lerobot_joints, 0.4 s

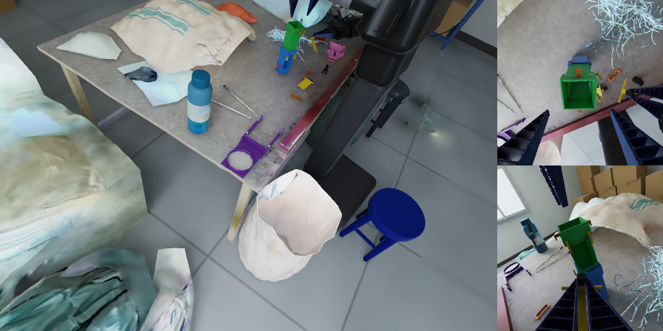R joints -3 -63 46 -116 -9 -17 -50, 300 -65 204, 54 83 -14, 78 -55 -28, 11. L joints -93 39 -62 -90 91 98 35, 363 34 298, 1 0 -100, -33 -94 0, 84. Camera -246 1158 868, 29 -51 -81, -72 -67 17
{"right_j1.pos": -2.9, "right_j2.pos": -62.6, "right_j3.pos": 45.9, "right_j4.pos": -116.3, "right_j5.pos": -9.4, "right_j6.pos": -17.3, "right_j7.pos": -49.9, "right_grip.pos": 11, "left_j1.pos": -93.4, "left_j2.pos": 38.7, "left_j3.pos": -62.2, "left_j4.pos": -90.0, "left_j5.pos": 90.6, "left_j6.pos": 98.5, "left_j7.pos": 35.1, "left_grip.pos": 81}

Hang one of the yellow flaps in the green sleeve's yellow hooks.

{"right_j1.pos": -19.7, "right_j2.pos": -62.3, "right_j3.pos": 54.2, "right_j4.pos": -104.1, "right_j5.pos": -3.6, "right_j6.pos": -34.1, "right_j7.pos": -45.1, "right_grip.pos": 0, "left_j1.pos": -93.4, "left_j2.pos": 38.7, "left_j3.pos": -62.2, "left_j4.pos": -90.0, "left_j5.pos": 90.6, "left_j6.pos": 98.5, "left_j7.pos": 35.1, "left_grip.pos": 81}
